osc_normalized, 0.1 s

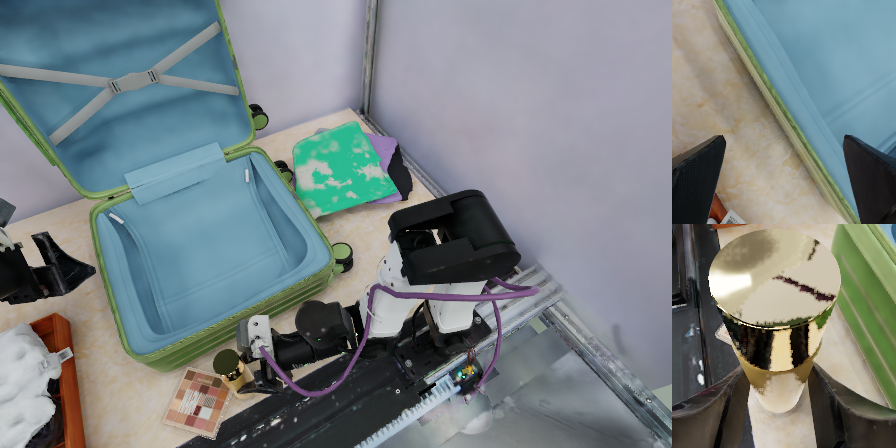R 116 65 82, 25 94 -22, 97 -26 0, 43. L 393 264 195, 64 -52 -56, -48 -84 24, 86. Camera -114 3 753, 52 -29 -80, -49 -87 0

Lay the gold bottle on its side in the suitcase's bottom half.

[0.000, 0.002, -0.001, 0.000, 0.000, 0.000, 1.00, 0.000, 0.000, 0.000, 0.000, 0.000, 0.000, -1.00]
